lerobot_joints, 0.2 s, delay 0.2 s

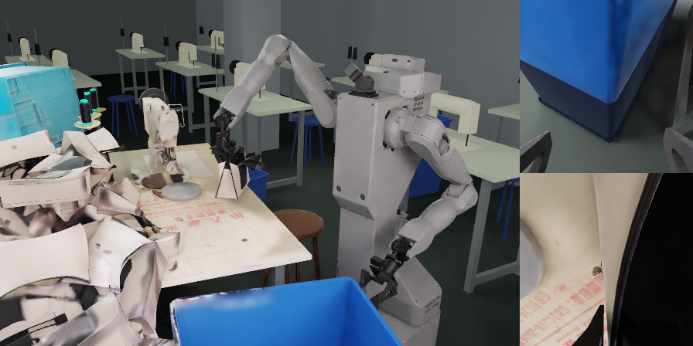R joints -6 -129 39 118 98 38 -26, 348 -555 151, 6 1 -100, -48 87 -2, 9. L joints -48 5 2 -124 6 19 -1, 310 251 -133, 84 0 -54, 0 -100 0, 89. Torso joints -447. Base. Head -46 48. Camera 1606 1103 879, -63 -70 -34, -75 67 0
{"right_j1.pos": -5.6, "right_j2.pos": -129.4, "right_j3.pos": 39.4, "right_j4.pos": 117.9, "right_j5.pos": 97.8, "right_j6.pos": 37.7, "right_j7.pos": -25.7, "right_grip.pos": 10, "left_j1.pos": -48.1, "left_j2.pos": 5.3, "left_j3.pos": 2.5, "left_j4.pos": -124.3, "left_j5.pos": 5.9, "left_j6.pos": 19.1, "left_j7.pos": -0.8, "left_grip.pos": 99, "t1.pos": -446.7, "forward.pos": 0.0, "left.pos": 0.0, "turn_left.pos": 0.0, "pan.pos": -45.7, "tilt.pos": 47.5}

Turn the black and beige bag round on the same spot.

{"right_j1.pos": 4.8, "right_j2.pos": -132.3, "right_j3.pos": 32.5, "right_j4.pos": 113.5, "right_j5.pos": 121.5, "right_j6.pos": 19.3, "right_j7.pos": -40.9, "right_grip.pos": 0, "left_j1.pos": -48.1, "left_j2.pos": 5.3, "left_j3.pos": 2.5, "left_j4.pos": -124.3, "left_j5.pos": 5.9, "left_j6.pos": 19.1, "left_j7.pos": -0.8, "left_grip.pos": 99, "t1.pos": -446.7, "forward.pos": 0.0, "left.pos": 0.0, "turn_left.pos": 0.0, "pan.pos": -45.7, "tilt.pos": 47.5}
